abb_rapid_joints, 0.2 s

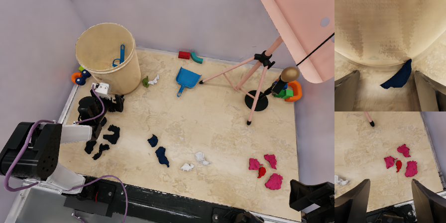R joints -24 43 77 -71 -7 -5, 165 -350 315, 79 -21 -58, -26 -97 0, 59. L joints 7 107 31 52 9 6, 422 331 18, 92 -6 -39, -7 -100 0, 80. Camera 150 5 751, 32 7 -94, 19 -98 0
T_ROB_R: MoveAbsJ [-23.7,42.9,77.3,-70.6,-7.1,-4.6], vmax, fine, tool0;
T_ROB_R: g_MoveTo 59.4;
T_ROB_L: MoveAbsJ [7.4,107.3,30.9,52.5,9.2,5.9], vmax, fine, tool0;
T_ROB_L: g_MoveTo 79.6;

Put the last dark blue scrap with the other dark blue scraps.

T_ROB_R: g_MoveTo 59.9;
T_ROB_L: MoveAbsJ [7.4,107.3,30.9,52.5,9.2,6.0], vmax, fine, tool0;
T_ROB_L: g_MoveTo 75.7;
